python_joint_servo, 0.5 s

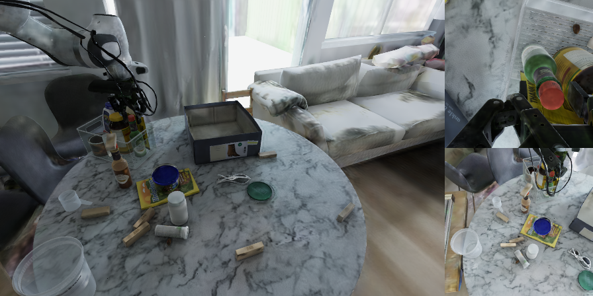R joints 12 29 6 -93 -3 124 -6, 656 200 161, 0 0 -100, -41 91 0, 50. Camera 237 -516 577, 66 47 -58, 58 -81 0
arm.servo_j([0.213, 0.511, 0.097, -1.622, -0.058, 2.167, -0.110])
arm.gripper.move(0.050)

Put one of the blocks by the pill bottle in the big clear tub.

arm.servo_j([0.198, 0.431, 0.094, -1.615, -0.042, 2.080, -0.132])
